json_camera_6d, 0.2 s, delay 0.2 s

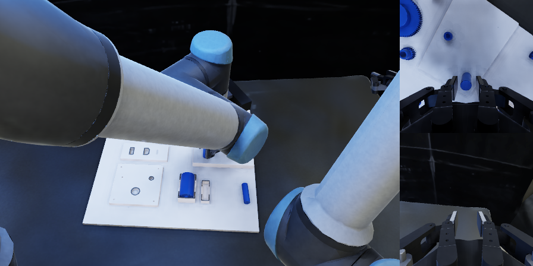R 448 -137 859, -5 -38 92, 99 -12 0, 30. L 15 34 851, -3 66 75, 50 66 -56, 29. Camera 717, 2 -66 -75
{"right": {"position": [0.448, -0.137, 0.859], "rotation": [-0.112, -0.917, -0.382, 0.992, -0.124, 0.005], "gripper": 0.030}, "left": {"position": [0.015, 0.034, 0.851], "rotation": [0.866, -0.361, 0.345, 0.499, 0.660, -0.562], "gripper": 0.029}}

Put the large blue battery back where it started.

{"right": {"position": [0.448, -0.137, 0.859], "rotation": [-0.112, -0.917, -0.382, 0.992, -0.123, 0.003], "gripper": 0.030}, "left": {"position": [0.016, 0.017, 0.832], "rotation": [0.866, -0.365, 0.341, 0.499, 0.661, -0.561], "gripper": 0.069}}
